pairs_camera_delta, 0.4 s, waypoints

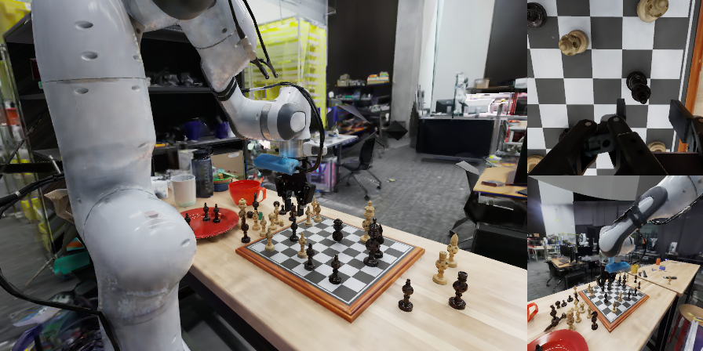R 88 102 837, 2 97 26, -66 -18 73, 42. Camera 431, -3 -97 -26

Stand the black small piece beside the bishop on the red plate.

position x=+2 y=+54 z=+15 rotation rx=-0.1 ry=+0.1 rz=+0.0 grip=+1
